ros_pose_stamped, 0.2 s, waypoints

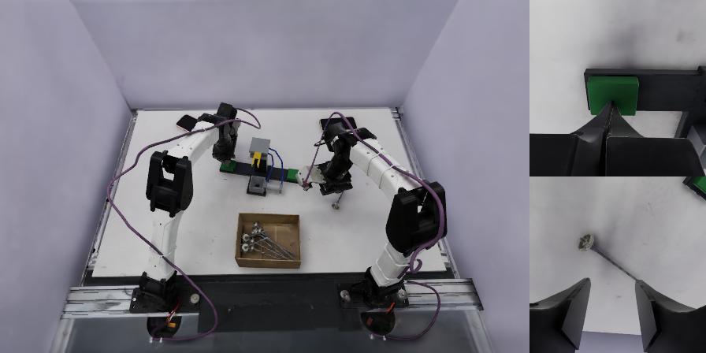R 319 -215 113, 3 16 -99, 95 30 8, 49. L 467 145 42, 30 -6 -95, -18 -98 0, 0. Camera -158 15 926, 53 -1 -85, -2 -100 0
right_pose: {position: {x: 0.3191, y: -0.2152, z: 0.1127}, orientation: {x: -0.588, y: -0.805, z: -0.074, w: 0.034}}
right_gripper: {position: 0.0491}
left_pose: {position: {x: 0.4667, y: 0.1448, z: 0.0420}, orientation: {x: 0.984, y: -0.091, z: 0.154, w: 0.016}}
left_gripper: {position: 0.0000}

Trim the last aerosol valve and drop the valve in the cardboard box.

right_pose: {position: {x: 0.3264, y: -0.2497, z: 0.0782}, orientation: {x: -0.520, y: -0.853, z: -0.021, w: 0.045}}
right_gripper: {position: 0.0539}
left_pose: {position: {x: 0.4708, y: 0.1438, z: 0.0132}, orientation: {x: 0.985, y: -0.090, z: 0.146, w: 0.014}}
